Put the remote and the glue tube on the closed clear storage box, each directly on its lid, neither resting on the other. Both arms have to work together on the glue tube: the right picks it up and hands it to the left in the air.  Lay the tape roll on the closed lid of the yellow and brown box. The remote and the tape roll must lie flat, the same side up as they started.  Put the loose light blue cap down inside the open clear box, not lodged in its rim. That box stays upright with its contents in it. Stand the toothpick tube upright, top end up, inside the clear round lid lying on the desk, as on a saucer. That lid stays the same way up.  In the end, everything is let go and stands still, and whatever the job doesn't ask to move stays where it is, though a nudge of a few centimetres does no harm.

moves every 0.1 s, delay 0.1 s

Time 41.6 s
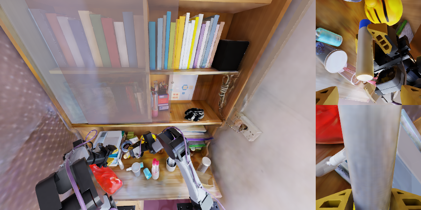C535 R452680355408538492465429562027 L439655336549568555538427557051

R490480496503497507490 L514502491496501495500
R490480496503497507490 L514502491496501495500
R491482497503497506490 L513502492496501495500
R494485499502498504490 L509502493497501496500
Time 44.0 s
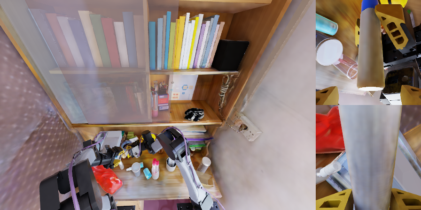C535 R449675354406532489468426559027 L449661336555567550535428559051

L500512516502498502500
L500511515503498502500
L500510515503498502500
L502508513502499501500
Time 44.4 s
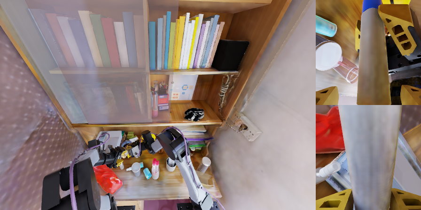C535 R449675354406532489468426559027 L451664338555567550535427559051

L504506511502500500500
L501504509
L498504508
L498503506
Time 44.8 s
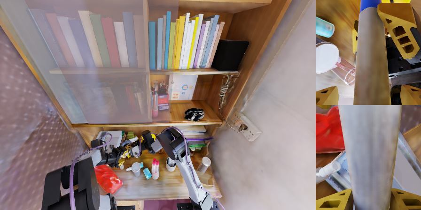C535 R449675354406532489468426559027 L453665339555567550535427559051

L498503506
L498503506
L497503506
L497502505
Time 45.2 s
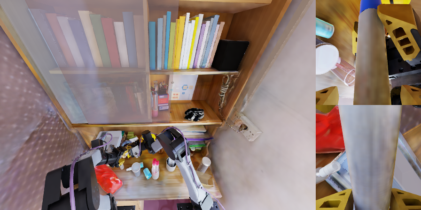C535 R449674354406532489468426559027 L453666340555567550535427559051

L498500503
L498499502
hold
hold
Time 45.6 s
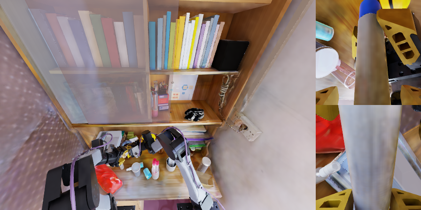C535 R449674354406532489468426559027 L452666341555566551535427558051

hold
hold
L500500500500500500460
L500500500500500500460
L500500500500500500469
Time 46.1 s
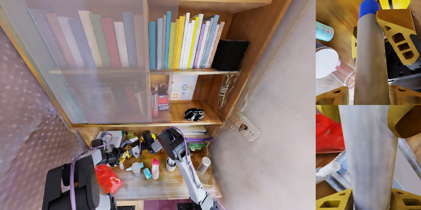C535 R449675354406532489468426559027 L452666341555566551535426558027

L499501500499500500475
L499500500499500500475
L500500500499500500475
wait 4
R500500500500501500521
R500500500500501500521
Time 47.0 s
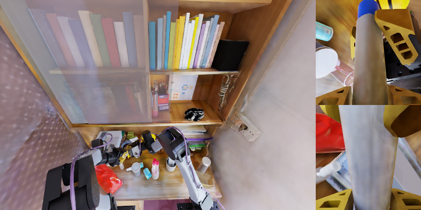C535 R449675354406532489468426559028 L452666341555566551535426558027

R500500500500501500519
L500498501
L500497501
L500497502
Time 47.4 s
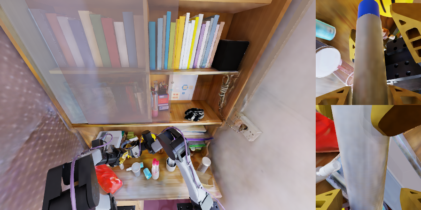C535 R449675354406533490468426559047 L452667340555567550535428559027

L500497502
R509497498499499500500 L500497502
R518494497498498500500 L500497501
R527492496498497500500 L500498501
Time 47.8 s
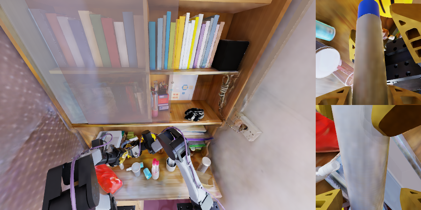C535 R449673354406532490468426559047 L452666341555567550535427559027

R534493495497497499500 L501498500
R535497494497496499500 L491499509504500507490
R533500490496496498500 L481499517507500515490
R531500487495494499500 L467498528513501526490
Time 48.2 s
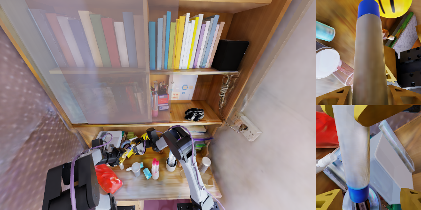C535 R458668357405531492470425559047 L451666342553568551537428559027

R531499486495493500500 L458497536518502534490
R527498490497494500500 L451494542522505540490
R523498493498495500500 L446491546525507544490
R515501491498495500500 L441489548527508547490
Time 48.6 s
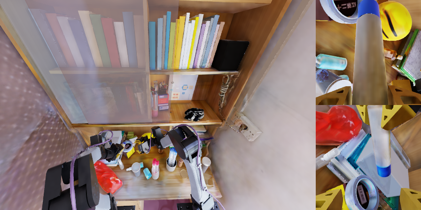C535 R466665358405530491470424558047 L440665350534573560559434546027

R510505488496495500500 L437488548528509549490
R507507487496496499500 L438496540525510550490
R506508488495496499500 L438502534524510550490
R506508488495496499500 L440499534521510549490
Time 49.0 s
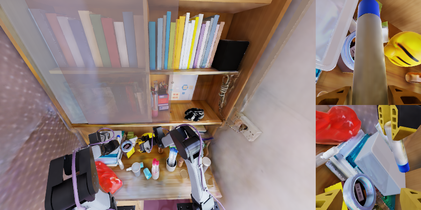C535 R467664358405530490470423557047 L426667361513569571586456526027

R506507489495497499500 L443496535519510547490
R505507491496497499500 L455495536515510541490
R504505494497498499500 L464492540514509535490
R502502497 L475497532511506525490
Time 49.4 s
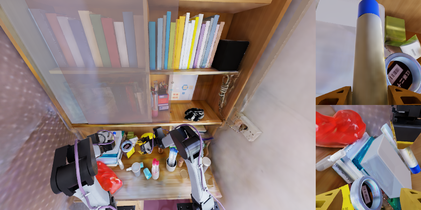C535 R468666355406530487468425558047 L415671368501564577598484512027

L484506521507504516490
L490506511505501510490
L492500509505500508490
L491492509506499508490
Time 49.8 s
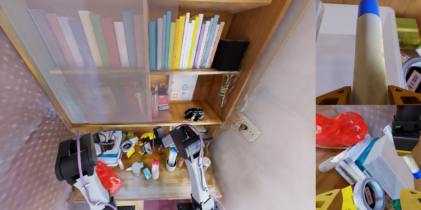C535 R468666355406530486467426559047 L413675371499563577599491508027

L491491509506499507490
L492492508506499507490
L492492508506499507490
L493493507505499506490
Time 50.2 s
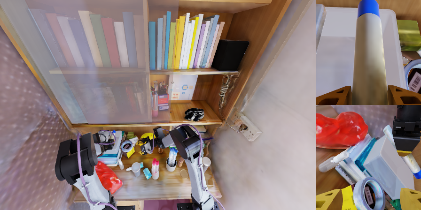C535 R468666355406530486467426559047 L412674372497561579599494508027

L495496505504499504490
L498498503502500502490
hold
hold
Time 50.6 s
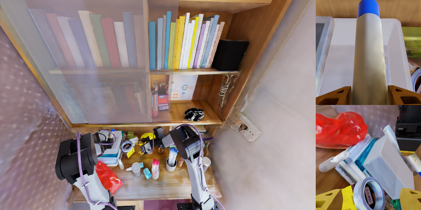C535 R468666355406530486467426559047 L410672374495559581600497509027

L502501499
L502502499
L502502499
L501502498
L501502498
L501502499
L501502498
L501502499
L502506499501501500490
L503510500502502500490
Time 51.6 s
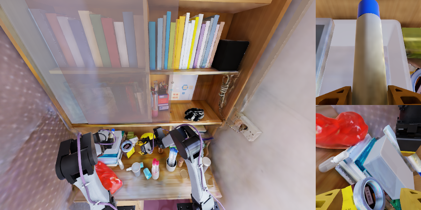C535 R468666355406530486467426559047 L410673374495558581600498508027

L503516499
L503517500
L501513502502502500490
L500509503501501500490
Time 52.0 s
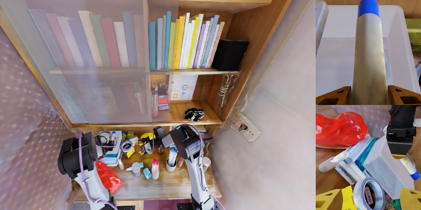C535 R468666355406530486467426559047 L411680373495560580600497508027

L500502503
L500499502
hold
hold
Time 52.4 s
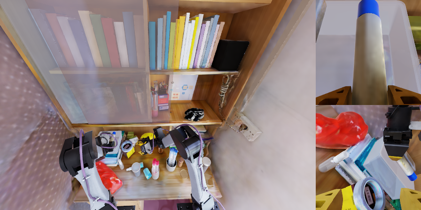C535 R468666355406530486467426559047 L411681373495559580600497508027

hold
hold
hold
hold
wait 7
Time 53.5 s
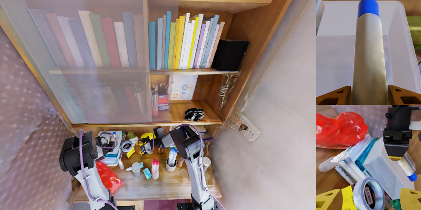C535 R468666355406530486467426559047 L411681373496559581600497507027

hold
R500500501500501500460 L499500501500500500516
R500500501501500500460 L499499501500500500516
R500500501500500500472 L499499501500500500514
R500500500500500500493
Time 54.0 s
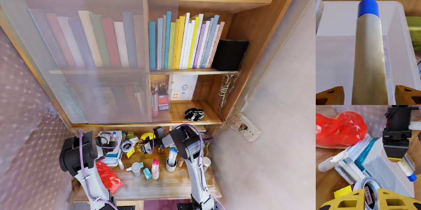C535 R468666355406530486467426558000 L411681373496559581600497507041

hold
hold
hold
R499507501496505495500 L503498489499501499500
R499514502492509490500 L505494479498502498500
